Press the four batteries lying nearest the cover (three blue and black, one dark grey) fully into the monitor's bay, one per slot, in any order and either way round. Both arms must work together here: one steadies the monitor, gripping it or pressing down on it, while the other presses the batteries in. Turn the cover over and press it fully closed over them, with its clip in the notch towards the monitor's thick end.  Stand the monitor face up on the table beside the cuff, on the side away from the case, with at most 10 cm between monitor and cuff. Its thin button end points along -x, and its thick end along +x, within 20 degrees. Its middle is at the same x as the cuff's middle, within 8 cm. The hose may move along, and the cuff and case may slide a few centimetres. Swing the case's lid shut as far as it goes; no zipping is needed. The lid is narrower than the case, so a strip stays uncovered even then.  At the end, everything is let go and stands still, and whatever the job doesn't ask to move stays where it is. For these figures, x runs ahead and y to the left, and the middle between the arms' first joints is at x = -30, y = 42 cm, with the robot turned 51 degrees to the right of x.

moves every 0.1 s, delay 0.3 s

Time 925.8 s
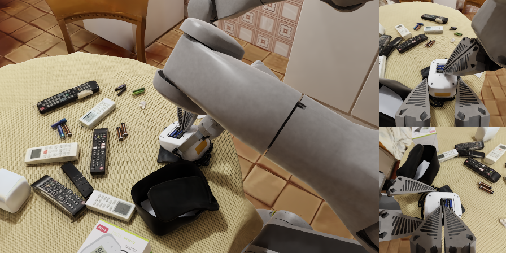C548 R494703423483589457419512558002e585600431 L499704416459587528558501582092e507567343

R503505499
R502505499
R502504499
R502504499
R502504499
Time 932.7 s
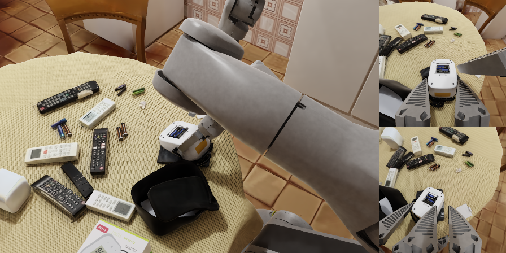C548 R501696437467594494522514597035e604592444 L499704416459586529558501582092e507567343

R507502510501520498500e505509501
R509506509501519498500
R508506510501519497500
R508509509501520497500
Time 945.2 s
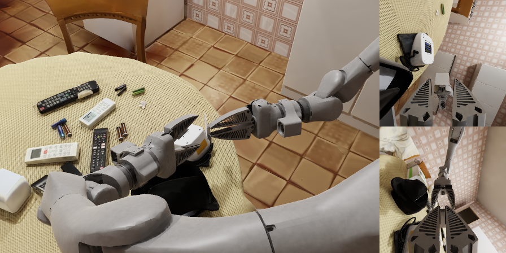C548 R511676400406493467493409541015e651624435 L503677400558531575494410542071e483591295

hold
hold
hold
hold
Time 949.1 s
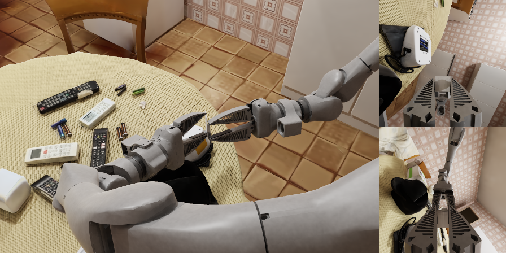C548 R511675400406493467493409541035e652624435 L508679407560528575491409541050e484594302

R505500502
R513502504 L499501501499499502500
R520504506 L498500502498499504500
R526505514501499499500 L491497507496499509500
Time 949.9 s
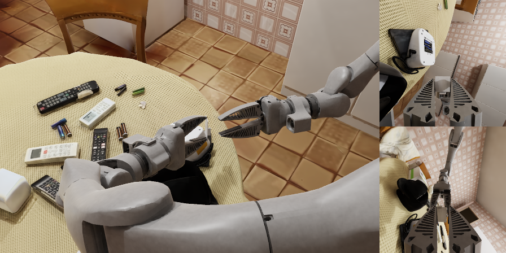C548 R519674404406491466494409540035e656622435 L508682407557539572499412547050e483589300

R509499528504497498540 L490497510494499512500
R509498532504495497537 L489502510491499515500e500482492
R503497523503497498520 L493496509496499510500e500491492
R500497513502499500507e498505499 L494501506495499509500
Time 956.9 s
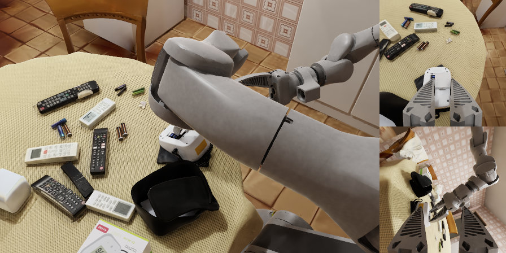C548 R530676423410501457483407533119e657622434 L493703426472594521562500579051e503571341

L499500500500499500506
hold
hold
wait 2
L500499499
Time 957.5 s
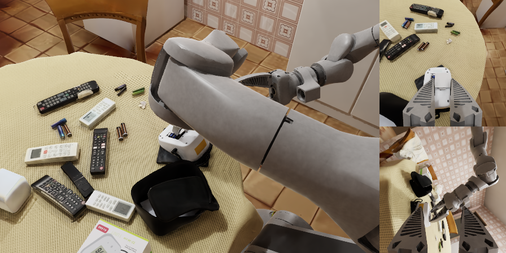C548 R530676423410501457483407533119e657622434 L493702426472594521561500579051e503571340

L499498499
L498498497
L497498495499499499500
L497498494
L496498495499499500500
L496499495499498500500
L496499495499498499500
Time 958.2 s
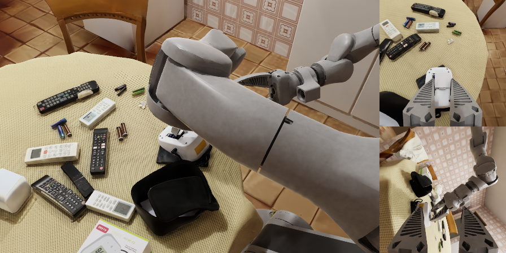C548 R530676423410501457483407533119e657622434 L492702425473594521560500580051e502570340

L496499495
L497499497
L499500498
hold
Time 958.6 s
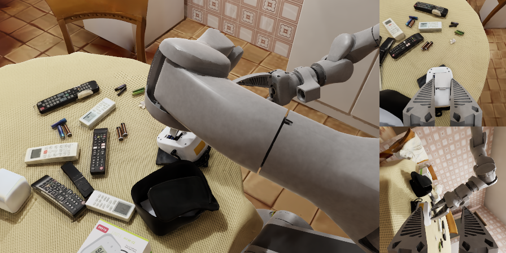C548 R530676423410501457483407533119e657622434 L490702423473594519559500581051e502570339

hold
L500498499
L499497499
L499497499
L499497500
L499498499499499500500
L497499497499497500500
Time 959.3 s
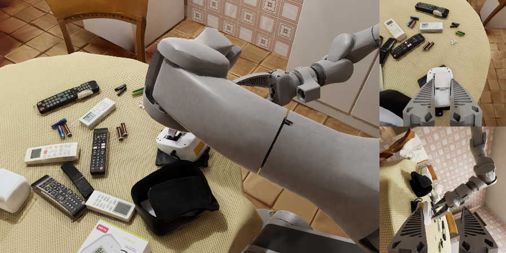C548 R530676423410501457483407533119e657622434 L490701423473594519558501581051e501570339

L498500497
L498501496499497500500
L498502495499497500500
L498502497499497500500
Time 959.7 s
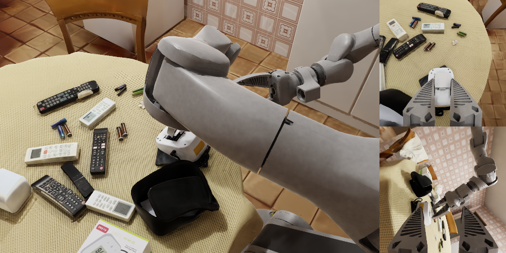C548 R530676423410501457483407533119e657622434 L489700422472594518557501582051e501569339

L500502498
hold
L502501500
L502501500
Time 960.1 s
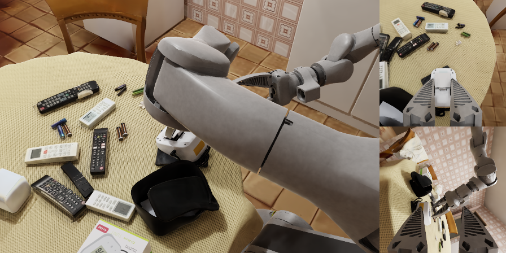C548 R530676423410501457483407533119e657622434 L487700421471595515553502585051e502570339

L502501500
hold
hold
hold
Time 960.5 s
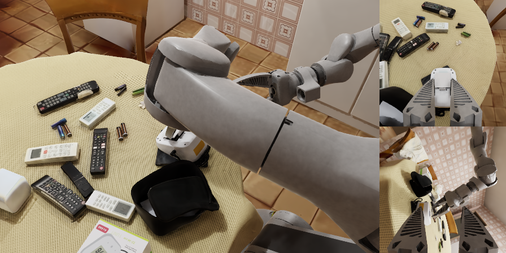C548 R530676423410501457483407533119e657622434 L487701421472595515553502585051e502570339

hold
L500501501
L501502501
L502503500
L502503500
L502504500
L502504499
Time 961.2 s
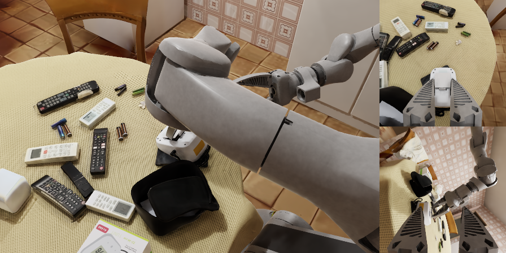C548 R530676423410501457483407533119e657622434 L488701421472595515553502585051e502570339

L500504500
L500503500
L500502500
hold
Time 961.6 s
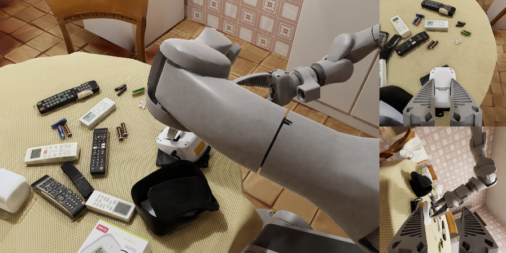C548 R530676423410501457483407533119e657622434 L489702421472595515553502585051e502571340

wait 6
L499499500
L500498500
L501498499
L501499499
hold
L500500499
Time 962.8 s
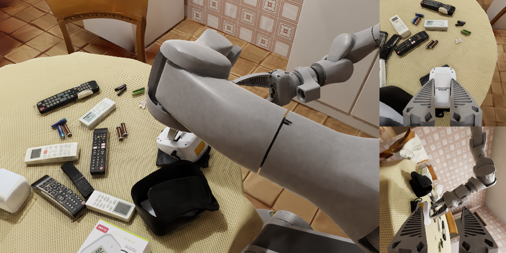C548 R530676423410501457483407533119e657622434 L489703421472595515553502585051e502571340

L500501499
hold
hold
hold
hold
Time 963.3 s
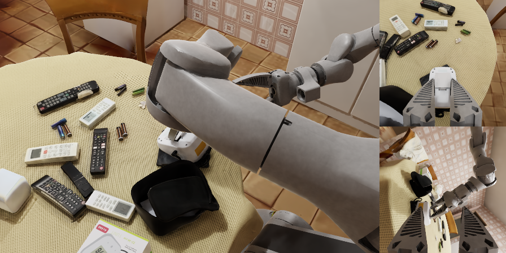C548 R530676423410501457483407533119e657622434 L489703421472595515553502585051e502571340

L499500499500500500514
L499500499500500500509
L500500500500500500505
hold
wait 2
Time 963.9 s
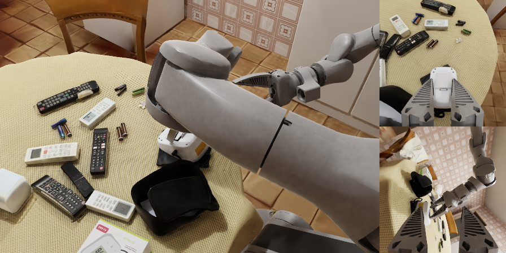C548 R530676423410501457483407533119e657622434 L489703420472595515553503585060e502571339

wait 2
L499496501
L498492502
L496489502
L495488502
L497492500
L499496499
L501499497500500500470
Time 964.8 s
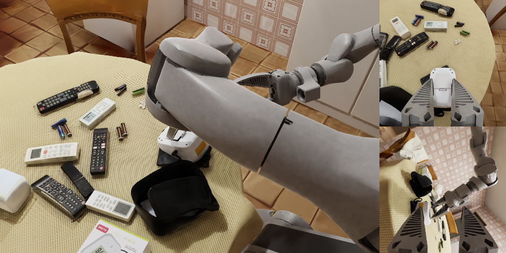C548 R530676423410501457483407533119e657622434 L489701421472595515554502584060e502570339

L501499497500500500470
L500500497500499500488
L500502498
L499506498
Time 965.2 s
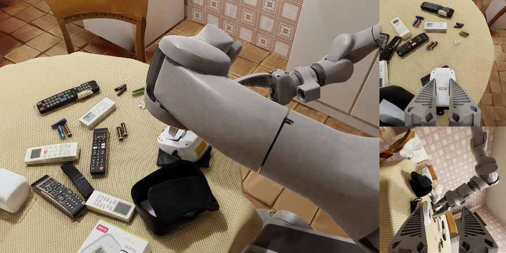C548 R530676423410501457483407533119e657622434 L489700421472595515554502584035e502569339

L499509498
L499509499
L499508499
L499506500
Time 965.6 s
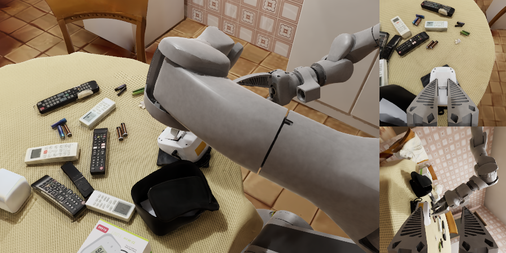C548 R530676423410501457483407533119e657622434 L490701420472595515553502585029e502570339

L499505500
L499504499
L499503499
L499497499500500500519
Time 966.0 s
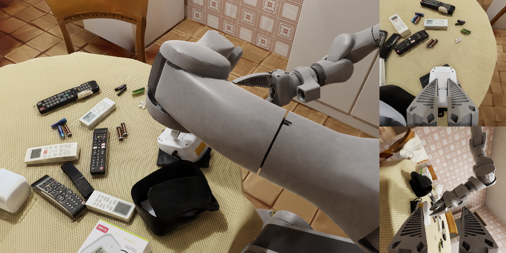C548 R530676423410501457483407533119e657622434 L490703421472595515553502585029e502571339

L499492499500500500519
L502488497501500502540
L505485496503500504540
L507487494505500508540
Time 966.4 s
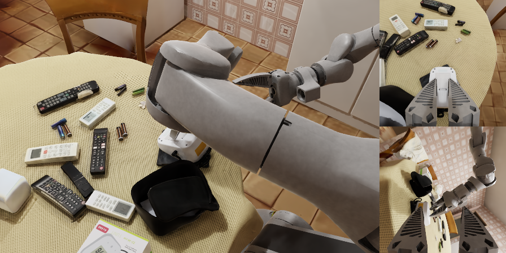C548 R530676423410501457483407533119e657622434 L489703421472595515553502585041e502571339

L508490492506500509540
L506494494504500505528
L504496495502500504512e507490505
L504497495502500505500e510489508
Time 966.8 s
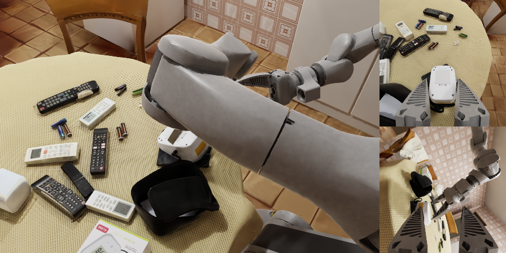C548 R530676423410501457483407533119e657622434 L493699419465591520553502584099e501568338

L508495498503500504500
L506496498503500503500
L503498498
L502500497e508493505
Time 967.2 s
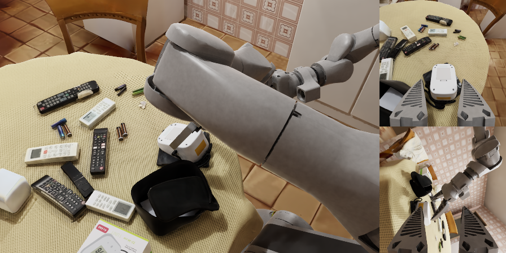C548 R530676423410501457483407533119e657622434 L496698416459588524553502585119e503565339

L502500497e508492506
L503498499
L502500498
L501500498
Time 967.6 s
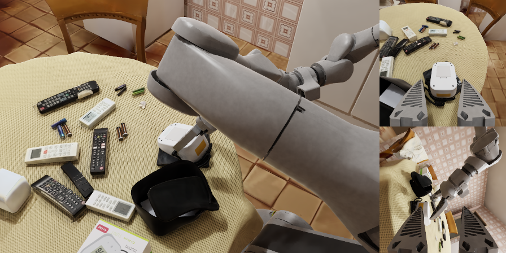C548 R530676423410501457483407533119e657622434 L497698415458587525553501585119e505564341

hold
hold
hold
hold
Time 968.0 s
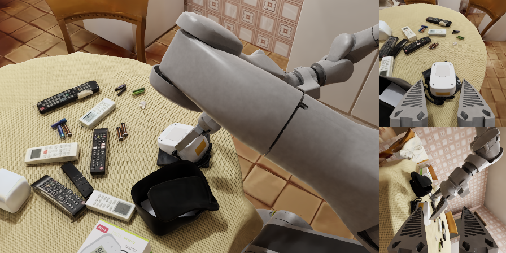C548 R530676423410501457483407533119e657622434 L498698415458587526554501584119e506564341

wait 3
L499502500
L499505500
L500510500
L501513501
L501513502
L501512502
L501509501
L501506501
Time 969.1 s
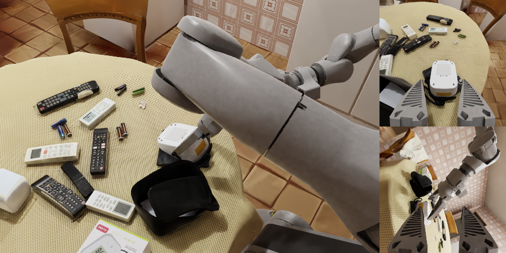C548 R530676423410501457483407533119e657622434 L498702414457587525553502585119e506566342

L501503502500501501460
L500501502500501501460
L500501502501501500460
L500501501500500500460
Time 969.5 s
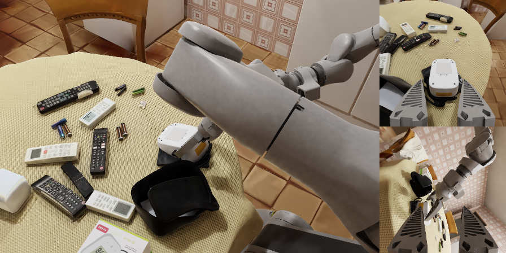C548 R530676423410501457483407533119e657622434 L498704414457587525553502585109e506568343

L500501501500500500460
L500501501500500500460
hold
hold
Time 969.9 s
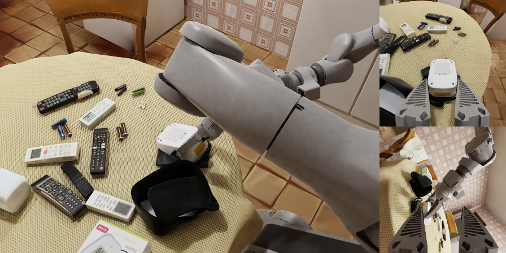C548 R530676423410501457483407533119e657622434 L498704415457587525553502585092e507568343

L501497501
L501495502
L502488504501501498490
L502482505502500497490
L501479504505500494490
L502479503507501491490
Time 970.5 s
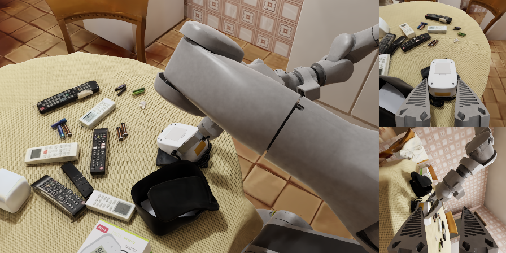C548 R530676423410501457483407533119e657622434 L499704415458587525554502584092e506567343

L500479500508500487490
L500480499510500485490
L499482498510500484490
L499483497510500484490e469510441
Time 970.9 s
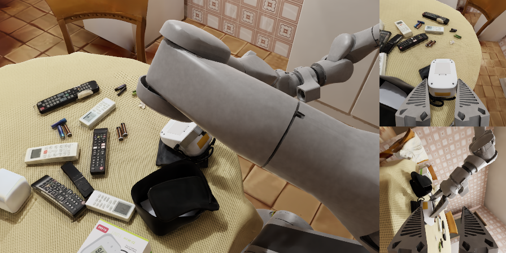C548 R530676423410501457483407533119e657622434 L501697416467589532555490583092e500563334

L499483497510500484490e473517439
L500489494510500484490
L501489494510500484490
L501487497510501484490
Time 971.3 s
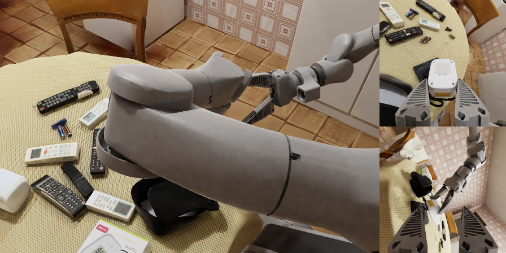C548 R530676423410501457483407533119e657622434 L502690416488589545551467579092e489562314

L500489496510500484490e493520458
L500490496510500484490e495523462
L500494493509500483490
L501493494509501484490
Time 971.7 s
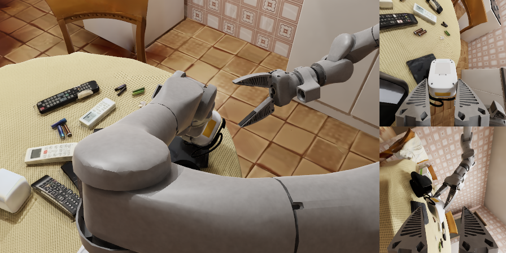C548 R530676423410501457483407533119e657622434 L504684415509581557543445572092e484567296

L501491497510500484490
L502491497510500483490
L502492496510501483490e499523493
L502493496510501484490e499525497
